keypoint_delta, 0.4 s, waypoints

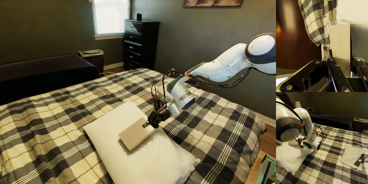R 68 553 551, -80 25 -55, 22 97 12, 24. Camera 698, 3 51 86, 100 -5 0

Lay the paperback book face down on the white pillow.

R500522504505525504494479498
